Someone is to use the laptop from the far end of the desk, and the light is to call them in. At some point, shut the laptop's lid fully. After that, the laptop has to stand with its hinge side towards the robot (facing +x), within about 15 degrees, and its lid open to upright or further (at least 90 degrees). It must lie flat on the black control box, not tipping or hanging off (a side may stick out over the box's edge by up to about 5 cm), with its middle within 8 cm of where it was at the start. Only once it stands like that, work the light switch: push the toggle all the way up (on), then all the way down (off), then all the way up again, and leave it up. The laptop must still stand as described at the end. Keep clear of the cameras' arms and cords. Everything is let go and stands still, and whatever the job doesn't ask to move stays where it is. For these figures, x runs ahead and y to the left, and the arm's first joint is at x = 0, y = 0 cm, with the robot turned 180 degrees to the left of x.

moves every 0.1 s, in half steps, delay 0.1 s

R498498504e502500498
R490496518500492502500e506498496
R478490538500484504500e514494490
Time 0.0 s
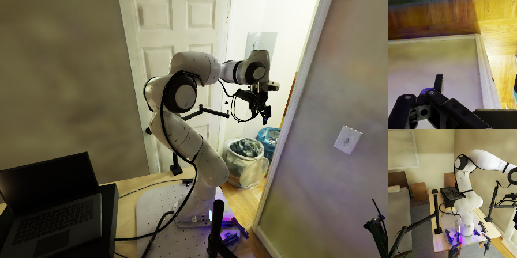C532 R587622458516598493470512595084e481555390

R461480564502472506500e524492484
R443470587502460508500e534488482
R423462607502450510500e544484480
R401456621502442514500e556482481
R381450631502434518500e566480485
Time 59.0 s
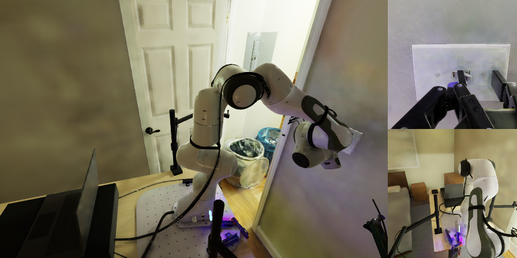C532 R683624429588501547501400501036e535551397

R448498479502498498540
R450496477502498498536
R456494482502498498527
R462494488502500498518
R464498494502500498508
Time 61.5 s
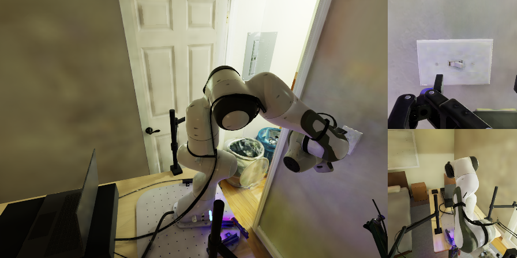C532 R672622423588499547500400499084e526551376

hold
hold
hold
hold
hold
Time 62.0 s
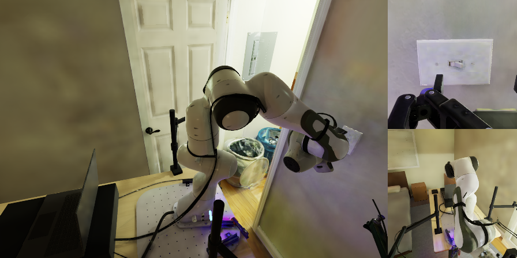C532 R672622423588499547500400499084e526551376

hold
hold
hold
hold
hold
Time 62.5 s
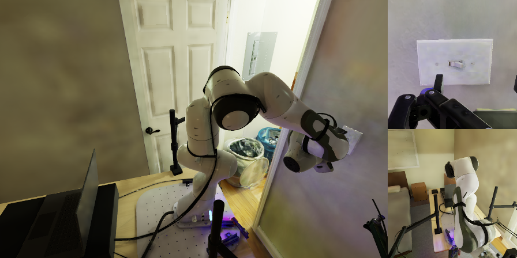C532 R672622423588499547500400499084e526551376

done
